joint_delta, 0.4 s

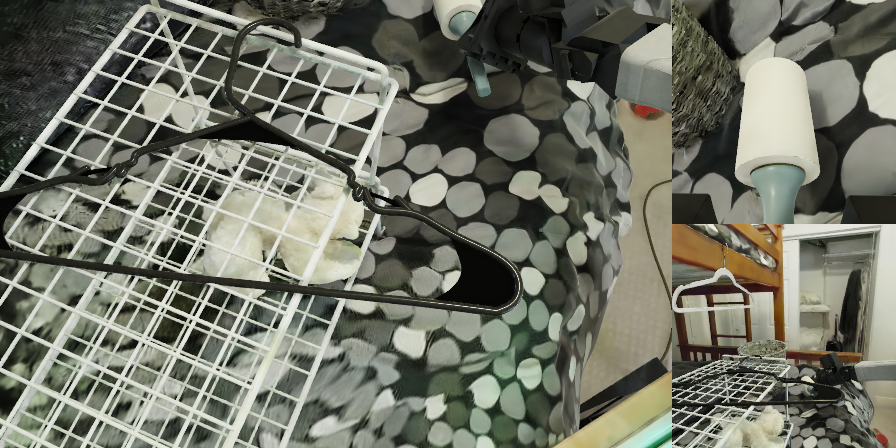R joints 8 132 111 -17 13 44, 620 73 417, 80 -13 -59, -45 -77 -45, 20. Camera 209 503 1074, 37 -20 -91, -48 -88 0

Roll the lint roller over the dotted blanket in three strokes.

R554646705372537542480
